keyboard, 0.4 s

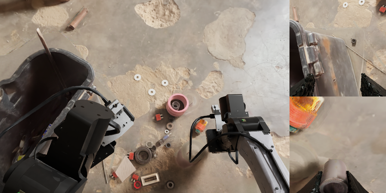R 230 827 116, 0 100 1, 100 0 6, 27. L -111 550 121, 0 83 56, 61 45 -66, 53. Camera 877, 0 95 32, 100 0 0

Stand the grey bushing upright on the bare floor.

R> d9 r14 w11 e3 x10 L> d45 f18 s1 i1 e3 l3
